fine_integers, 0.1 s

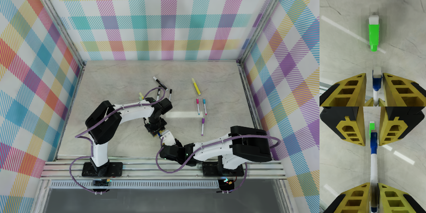R 126 -20 41, 59 38 -71, 56 -83 2, 8. L 187 24 41, -16 -10 -98, 56 -83 -1, 21. Camera -169 1 952, 50 1 -87, 0 -100 -1
12561,-2030,4114,-26089,-8041,-10757,840,18721,2421,4100,29481,8952,-2857,2072

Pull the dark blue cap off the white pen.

12433,-2168,4112,-26145,-8086,-10651,0,19107,2610,4199,29561,8873,-2709,0
